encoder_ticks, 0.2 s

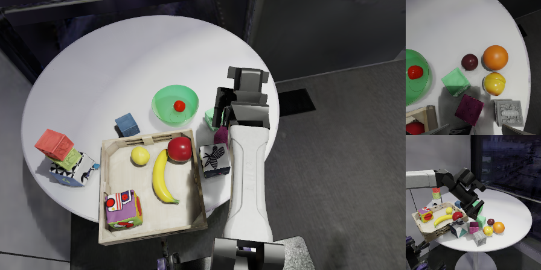R joints -20 120 118 -48 -2 4, 491 -173 150, 60 -19 -78, -38 -92 -6, 74. Camera 150 1 766, 47 -12 -88, -25 -97 0
1818,3418,3391,1497,2030,2090,74

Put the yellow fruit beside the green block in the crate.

1795,3499,3459,1502,2040,2078,74
